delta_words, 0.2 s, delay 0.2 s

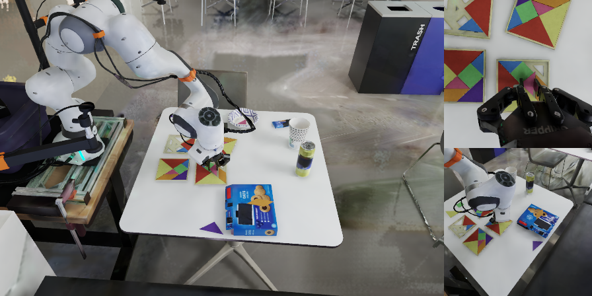R -38 891 921, 0 95 33, 100 0 -1, 28. Camera 920, 0 65 76, 100 0 0

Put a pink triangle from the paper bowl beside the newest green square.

R right 6 down 5 near 8 ccw 1 close 2
